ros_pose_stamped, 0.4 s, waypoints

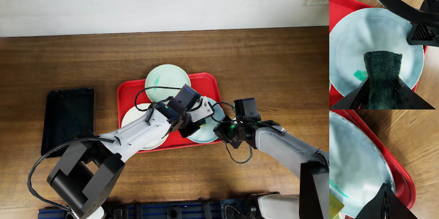R 265 -179 19, 24 28 -93, -62 -69 -37, 0. L 293 -82 70, 16 -46 -87, -91 -41 5, 34. Camera 66 24 790, 36 -1 -93, -4 -100 -1
right_pose: {position: {x: 0.2654, y: -0.1786, z: 0.0188}, orientation: {x: -0.918, y: 0.348, z: -0.064, w: 0.178}}
right_gripper: {position: 0.0000}
left_pose: {position: {x: 0.2930, y: -0.0824, z: 0.0702}, orientation: {x: 0.814, y: -0.522, z: 0.200, w: 0.157}}
left_gripper: {position: 0.0336}

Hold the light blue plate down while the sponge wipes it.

right_pose: {position: {x: 0.2655, y: -0.1786, z: 0.0189}, orientation: {x: -0.918, y: 0.348, z: -0.064, w: 0.178}}
left_pose: {position: {x: 0.2983, y: -0.1029, z: 0.0801}, orientation: {x: 0.796, y: -0.545, z: 0.214, w: 0.155}}
left_gripper: {position: 0.0221}
